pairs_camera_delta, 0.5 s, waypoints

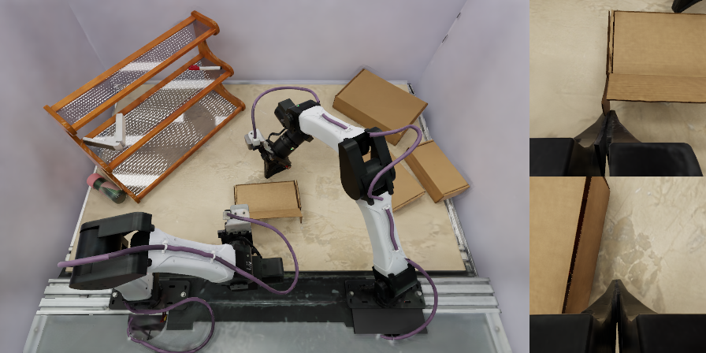R 6 -6 945, -67 63 39, -31 -72 62, 0. L -74 144 833, -11 -59 80, 99 -11 6, 0. Camera 861, 1 -48 -88

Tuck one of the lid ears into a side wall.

R: position x=+1 y=-2 z=-1 rotation rx=+0.4 ry=+0.0 rz=+0.2 | L: position x=+1 y=-2 z=+0 rotation rx=+0.1 ry=+0.2 rz=-0.7 grip=+16
